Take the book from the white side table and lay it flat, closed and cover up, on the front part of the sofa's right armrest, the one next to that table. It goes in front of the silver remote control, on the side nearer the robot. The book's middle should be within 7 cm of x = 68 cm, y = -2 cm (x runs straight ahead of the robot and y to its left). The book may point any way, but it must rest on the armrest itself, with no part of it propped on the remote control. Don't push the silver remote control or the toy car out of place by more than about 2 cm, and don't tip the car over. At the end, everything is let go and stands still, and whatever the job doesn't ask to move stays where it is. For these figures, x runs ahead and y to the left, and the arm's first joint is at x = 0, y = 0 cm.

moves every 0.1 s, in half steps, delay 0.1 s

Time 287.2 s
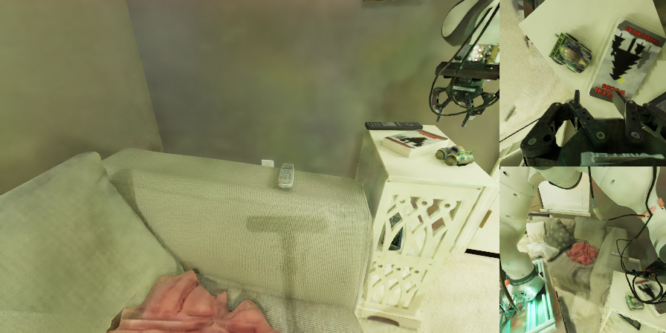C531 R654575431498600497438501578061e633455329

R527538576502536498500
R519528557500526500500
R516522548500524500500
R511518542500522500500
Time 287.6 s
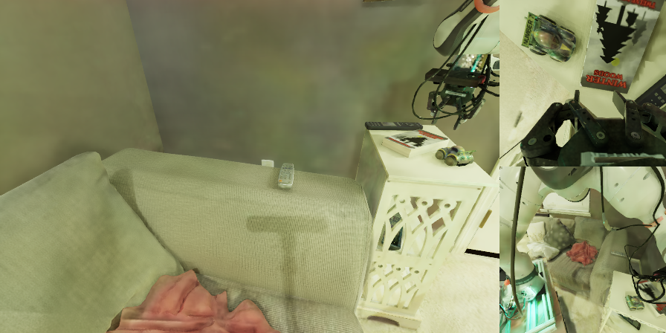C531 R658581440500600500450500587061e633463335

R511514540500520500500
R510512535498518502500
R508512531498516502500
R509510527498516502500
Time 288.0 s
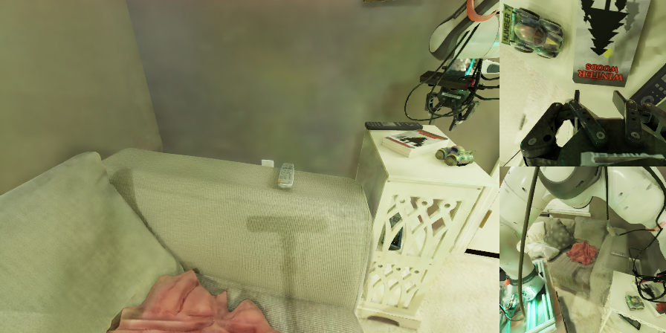C531 R659583445501600501457500590061e633468338

R509510525498514502500
R509510525498514502500
R507508523498512502500
R506506519498510502500
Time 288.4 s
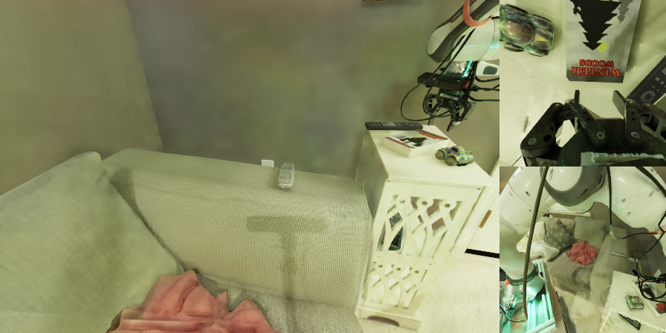C531 R660585447501600501462500593061e634471339

R504502513498508502500
R501500510498506502500
R501498506498506502500
R501498506
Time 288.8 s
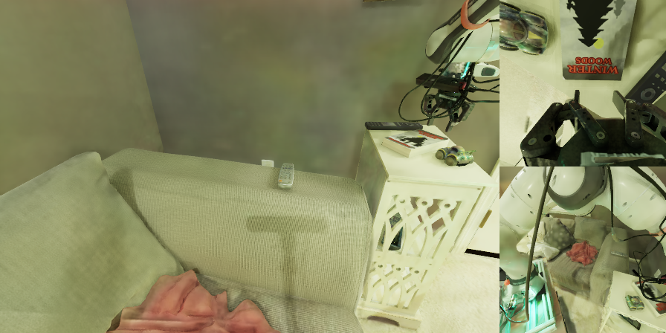C531 R661586449501600501464500593061e634473340

R501498504
R501498504
hold
hold
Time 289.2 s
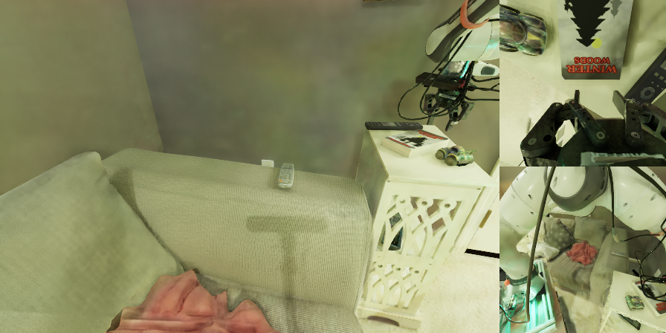C531 R661585449501600500466500594061e635474341

hold
hold
hold
hold
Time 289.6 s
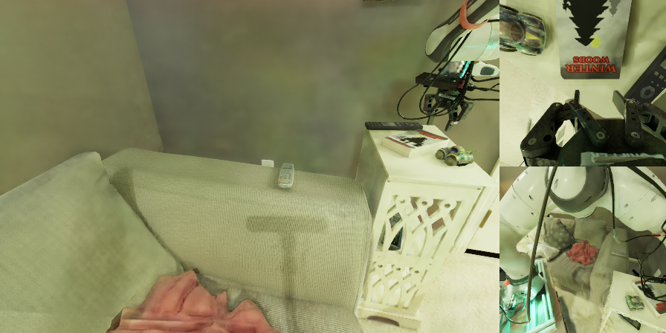C531 R661586449500600500466500594061e635475341

hold
R498518498
R499536496
R499552496
R500560500
R496546503
R491528507
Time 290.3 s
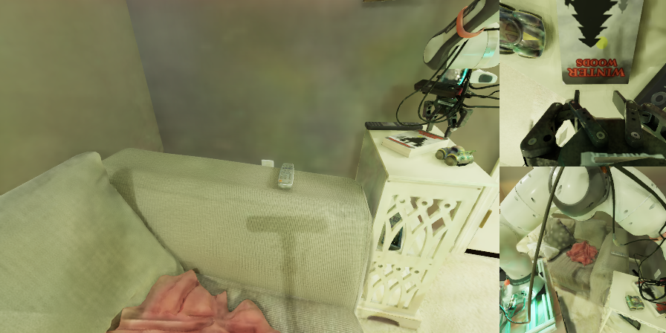C531 R661592448501600498467502594061e634477342

R481510506
R471500504
R458496511506486503500
R446496515506474503500
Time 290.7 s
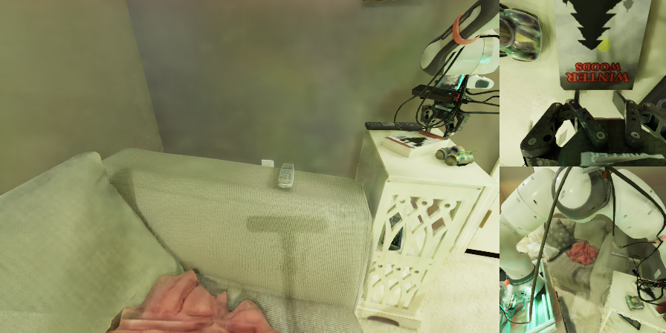C531 R660595448501600498466502594061e634479343

R439496518504462501500
R439496520504454501500
R441500517502452498500
R442502515502450498500
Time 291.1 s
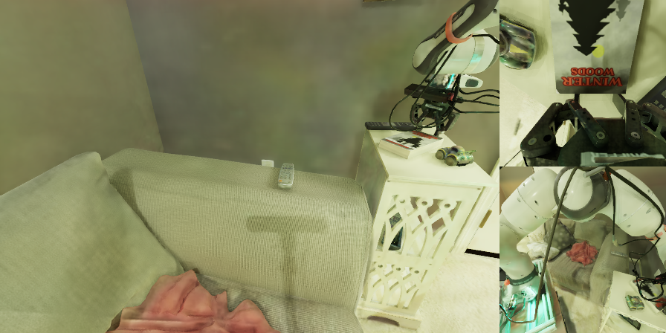C531 R651594450499600499453500589061e632479342

R444504509502448496500
R443506507501448496500
R443506503501448496500
R441504501500448498500
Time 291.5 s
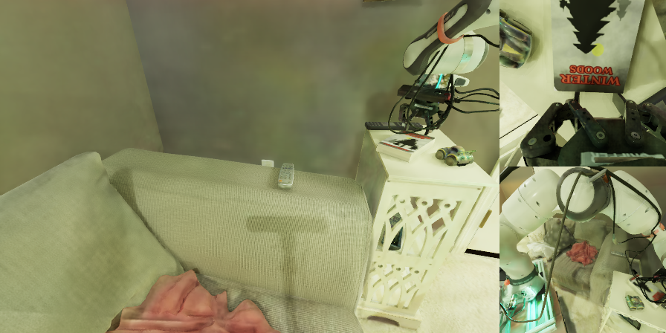C531 R643594452499600500436500577061e631480342

R442504497500448498500
R442504495500446498500
R445504491501450496500
R451502488502454496500
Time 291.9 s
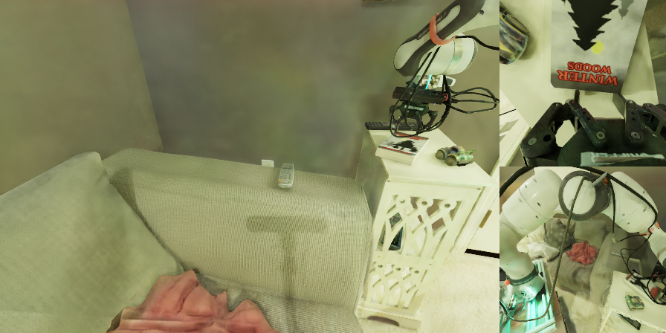C531 R635594452499600499421499561061e629480342

R457500487502460496500
R471500488502470498500
R479498487502474498500
R483496488502476498500
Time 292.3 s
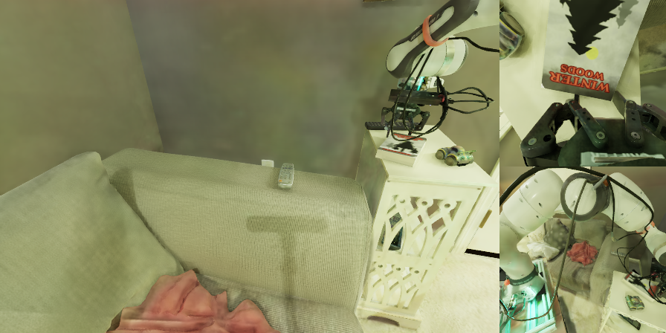C531 R629595451499600499412500548061e627481342

R482496486502474498500
R478496483502474498500
R474496483502474498500
R476494481502478498500
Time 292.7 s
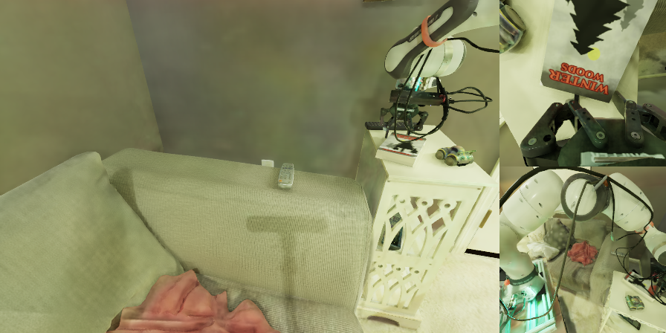C531 R627595451499600499409500541061e627481342

R480494481502482498500
R486492482502486498500
R488492482502488498500
R490492483502490498500
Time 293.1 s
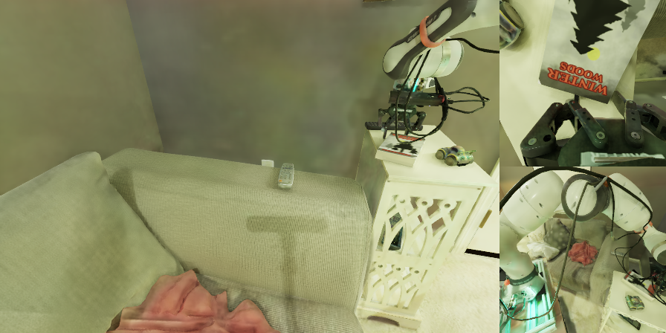C531 R626595451499600499407500537061e627480342

R490492483502490498500
R495494479502492498500
R499500478
R505508476
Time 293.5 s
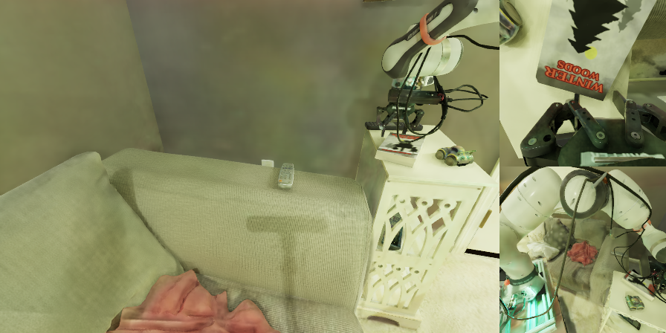C531 R624593451500600502406499533061e626478341

R506512481
R507512489
R504508497
R502504502
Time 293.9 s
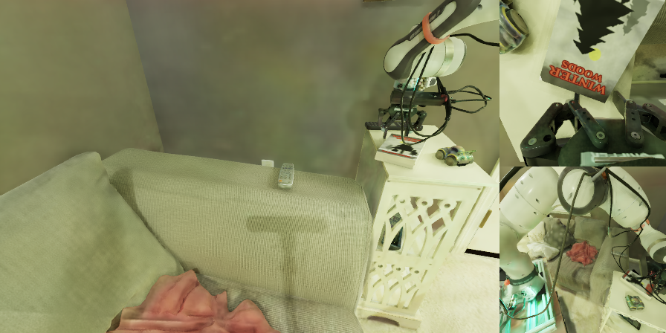C531 R625594448500600500405500533061e626476340

R501502504
R499500506
R499500506
R499500506
R499500506
R499500506
R499500506
R499500506
R499500506
R498500500500484500500
R495500495498468500500
R491502491498452500500
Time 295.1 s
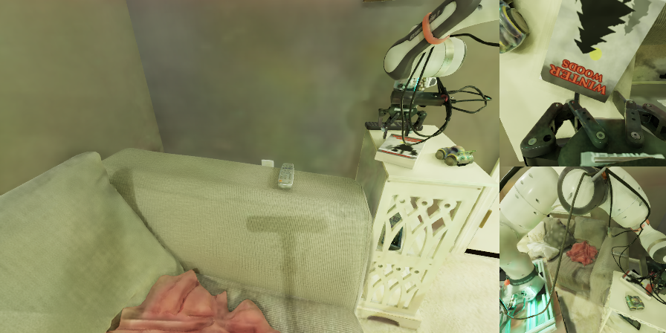C531 R624594448500600500405500530061e626476340

R488502486498446500500
R486500484500442502500
R486498484500442502500
R486496482500442502500
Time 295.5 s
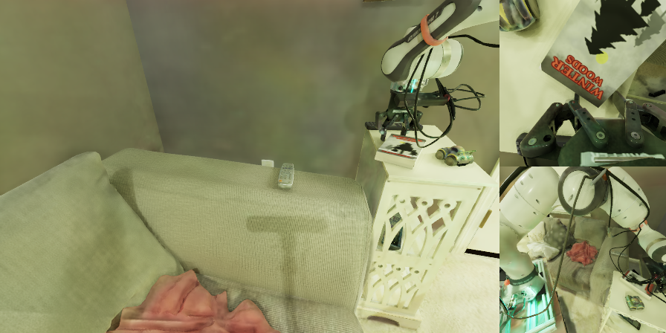C531 R622595447501600500400501504061e626476340

R484494480500442502500
R485494472502458502500
R486494464502474502500
R488494452500486502500
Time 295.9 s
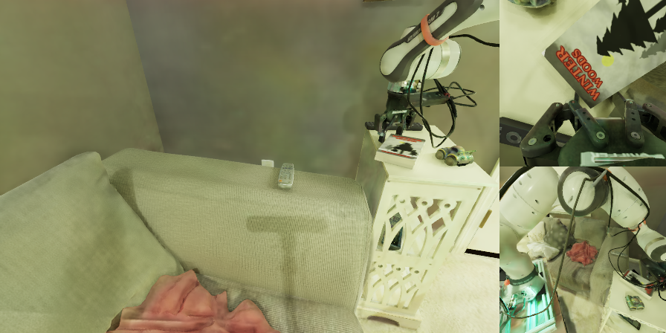C531 R619595447501600500402501480061e627475340

R485494440500492502500
R484494433
R483494427
R484494423
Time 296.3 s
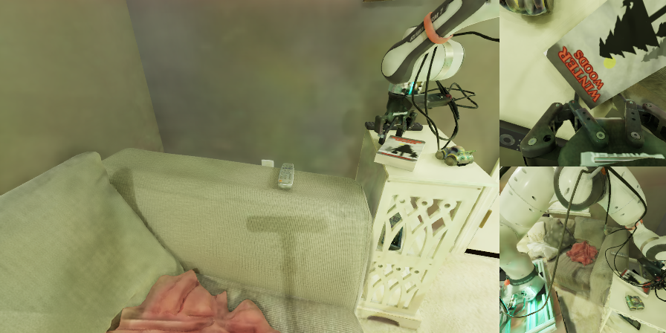C531 R617595442500600501403500477062e627471338

R486494422
R488494420
R488494420
R488494420
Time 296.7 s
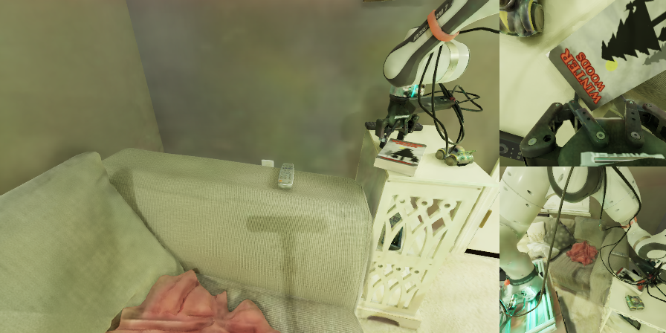C531 R615595435500600501403500475062e625466335

R488494418
R489494414
R489496412
R493494427
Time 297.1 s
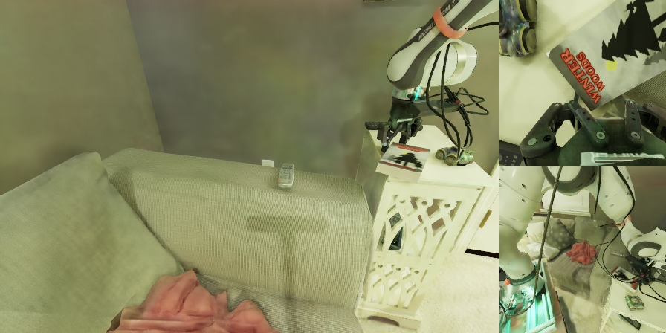C531 R613595428500600501403500474062e625461331

R495494441
R501492462
R503492476
R506478487
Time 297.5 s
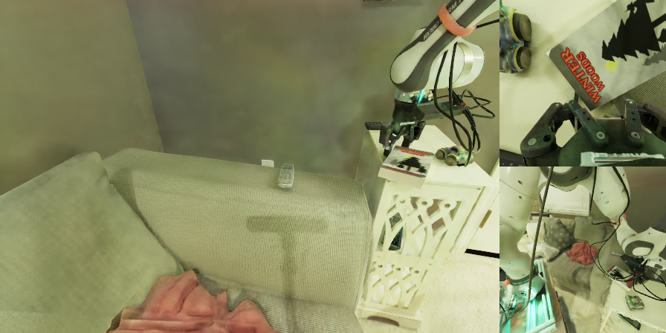C531 R612595422500600500404500473062e624457329

R507464495
R505426489500502498500
R505392480499500496500
R500394450495492489500
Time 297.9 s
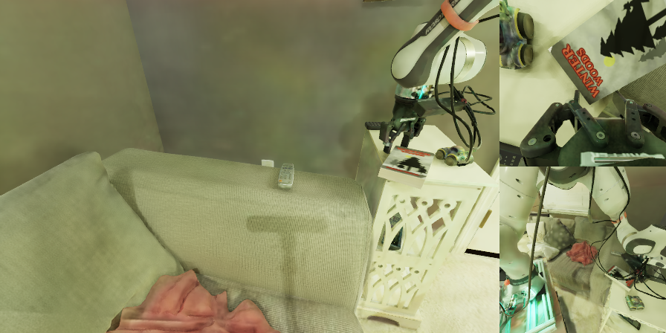C531 R611590423499600501404500473062e624455327

R494410421494484485500
R491436400494478481500
R488458386495474479500
R489470380495472479500
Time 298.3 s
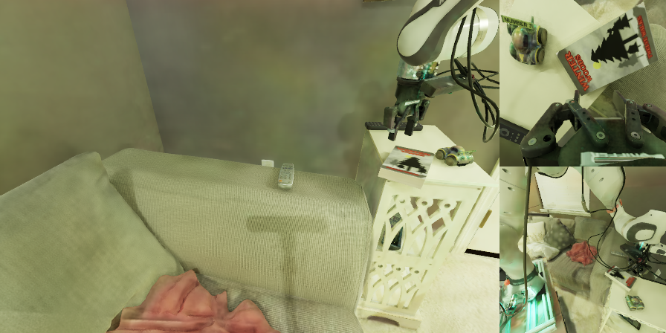C531 R609578417506600500407505463062e624447319

R493472384495474479500
R495470384495474479500
R496468387497472477500
R497468395499474480500
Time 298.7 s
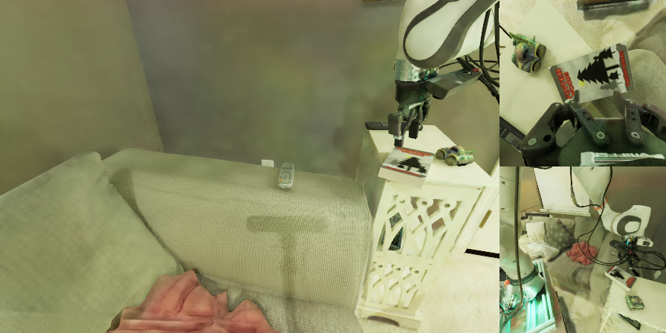C531 R605575403517599499416514448062e623441311

R496470393503472476500
R496474391510470471500
R501480411509480477500
R500486417515480478526
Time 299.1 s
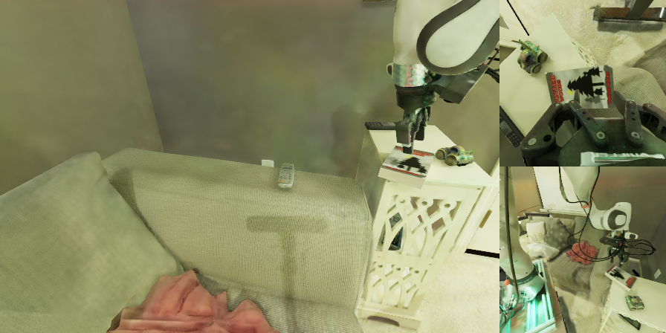C531 R602572390529595505428526435062e623436303

R503490426521480476526
R508498437532480472523
R504504440538480473513
R502512452541482475500
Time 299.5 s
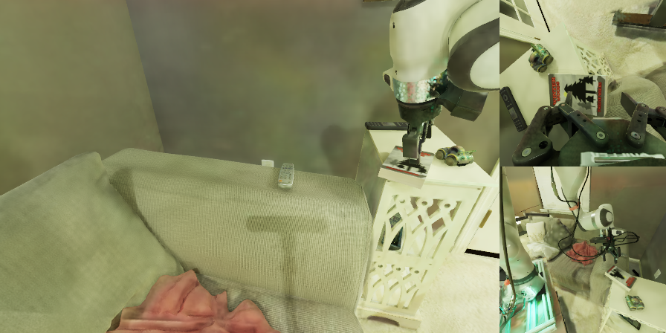C531 R601572382542588520442543431086e622433297

R505516462543484477500
R509518473547486480500
R512520481547488480500
R510526485547488480500
